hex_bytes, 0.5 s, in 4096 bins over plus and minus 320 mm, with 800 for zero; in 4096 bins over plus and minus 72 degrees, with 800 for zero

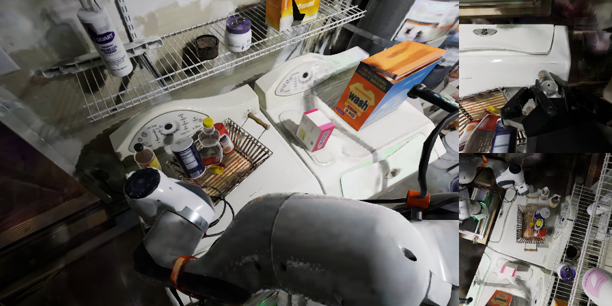R -165 720 176, -1 100 -1, -88 -1 -47, 40. Camera 825, 0 84 54, 100 0 0

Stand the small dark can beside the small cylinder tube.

7FF808854800800800FE1
